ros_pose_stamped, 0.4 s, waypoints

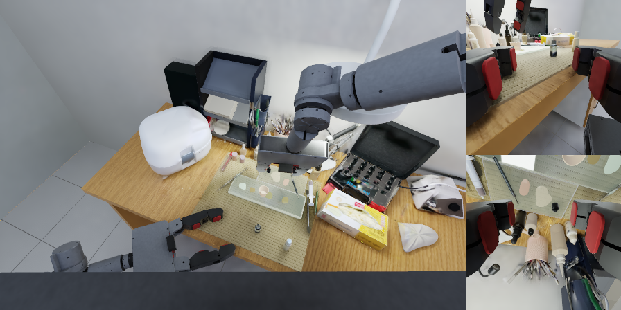R 638 -171 87, 43 -6 -90, 15 99 1, 106. L 421 31 29, 31 -95 -3, -95 -31 -6, 106. Base. Head 0 50. Camera 136 1 758, 65 0 -76, 0 -100 0
right_pose: {position: {x: 0.6379, y: -0.1711, z: 0.0871}, orientation: {x: 0.075, y: 0.972, z: -0.014, w: 0.222}}
right_gripper: {position: 0.1060}
left_pose: {position: {x: 0.4206, y: 0.0308, z: 0.0285}, orientation: {x: 0.569, y: -0.440, z: 0.574, w: 0.391}}
left_gripper: {position: 0.1060}
base: {forward: 0.0000, left: 0.0000, turn_left: 0.000}
head: {pan: 0.000, tilt: 0.867}

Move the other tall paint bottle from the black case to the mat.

right_pose: {position: {x: 0.5303, y: -0.2856, z: 0.1003}, orientation: {x: 0.022, y: 0.985, z: 0.032, w: 0.170}}
left_pose: {position: {x: 0.4206, y: 0.0307, z: 0.0286}, orientation: {x: 0.569, y: -0.440, z: 0.574, w: 0.391}}
head: {pan: 0.000, tilt: 0.865}
